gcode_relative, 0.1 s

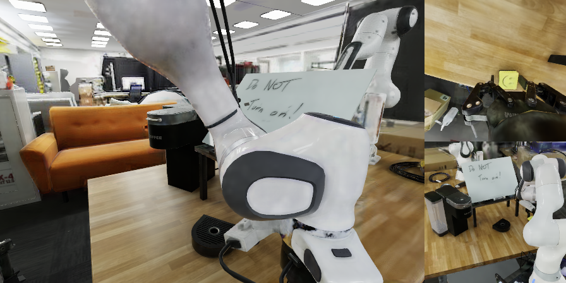R 475 -423 18, -2 2 -100, 100 -5 -2, 72. Camera 195 -475 405, 75 60 -28, 63 -78 0

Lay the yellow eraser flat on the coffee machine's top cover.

G91 G1 X0.0 Y-0.1 Z0.6 A0.0 B0.0 C0.0 S72.4
